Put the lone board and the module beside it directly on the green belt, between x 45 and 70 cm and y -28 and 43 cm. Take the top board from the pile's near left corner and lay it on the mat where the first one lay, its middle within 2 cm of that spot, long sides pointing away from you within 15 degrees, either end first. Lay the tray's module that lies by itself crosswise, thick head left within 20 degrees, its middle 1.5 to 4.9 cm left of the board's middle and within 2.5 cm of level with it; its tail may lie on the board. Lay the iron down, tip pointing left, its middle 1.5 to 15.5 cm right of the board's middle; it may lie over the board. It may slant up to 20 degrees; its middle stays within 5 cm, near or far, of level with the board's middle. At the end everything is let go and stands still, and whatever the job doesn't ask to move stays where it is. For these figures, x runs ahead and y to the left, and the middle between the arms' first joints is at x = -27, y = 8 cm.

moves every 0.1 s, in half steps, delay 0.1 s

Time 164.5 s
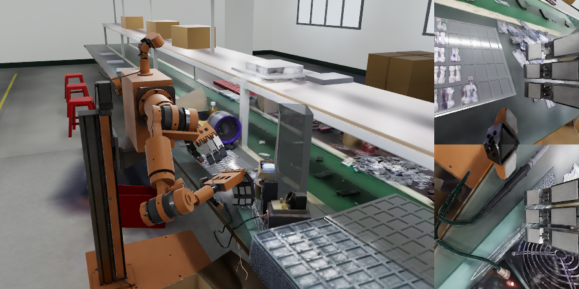C520 R512707626507599489400507498049e453647506 L486697727521595525591490461048e392657812

R500508500
hold
hold
hold
R500502500
R500504500
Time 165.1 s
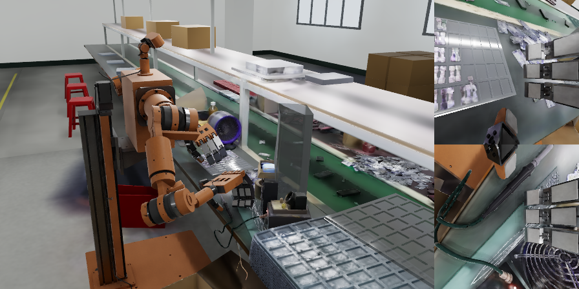C520 R512709626507599489400507498049e453647506 L486697727521595525591490461048e392657812

R502504501
R500504500
R500506500
R500504500
R500504500e485504505
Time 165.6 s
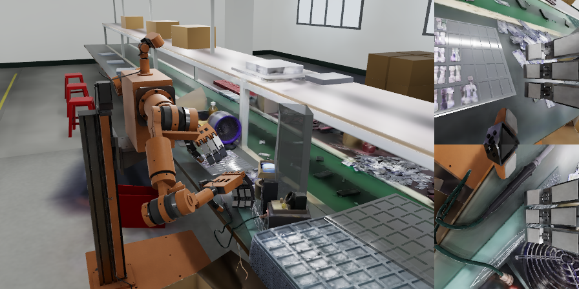C520 R512710626507599489400507498049e453648506 L486697727521595525591490461048e392657812

R500506500e485504505
R501504498
R500504500
R500506500
R500500500
